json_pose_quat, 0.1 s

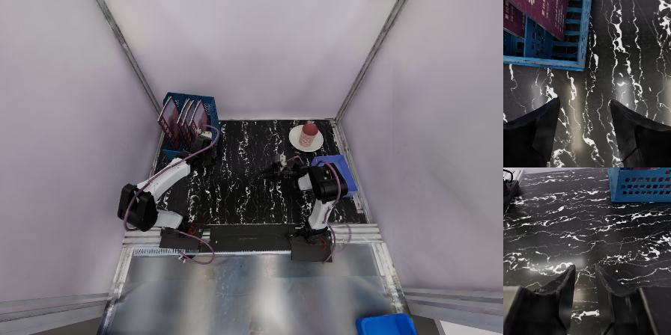R 279 -68 106, 5 100 -4, 100 -5 -4, 23. L 332 219 148, 70 6 -71, 1 -100 -7, 61. Camera -189 -31 975, 50 2 -86, 5 -100 1
{"right": {"position": [0.279, -0.068, 0.106], "rotation": [0.486, -0.532, -0.489, -0.492], "gripper": 0.023}, "left": {"position": [0.332, 0.219, 0.148], "rotation": [0.036, -0.925, 0.012, -0.379], "gripper": 0.061}}

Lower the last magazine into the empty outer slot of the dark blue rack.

{"left": {"position": [0.339, 0.216, 0.204], "rotation": [0.023, -0.876, -0.038, -0.481]}}
